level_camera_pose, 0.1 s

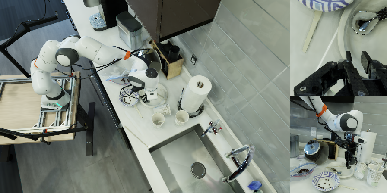R 27 1225 599, -2 100 0, 61 1 80, 24. Camera 1307, 0 89 46, 100 0 0
R507806400498600500561501580024

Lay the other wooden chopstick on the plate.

R499805390500600500561500579030
